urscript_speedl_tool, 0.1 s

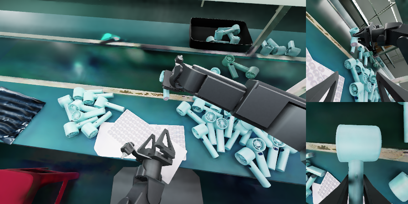R 62 499 370, -31 88 35, 93 35 -5, 22. L 20 449 132, 23 19 95, 61 -79 1, 65. Base. Camera 636, 0 87 50, 100 0 0

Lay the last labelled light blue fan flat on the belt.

speedl(in_tool([0.066, 0.007, 0.069, -0.18, 0.06, -0.41]), a=5) # right
rq_move(255) # right
speedl(in_tool([0.000, 0.000, 0.000, 0.00, 0.00, 0.00]), a=5) # left
rq_move(87) # left
set_base([0.000, 0.000, 0.00])
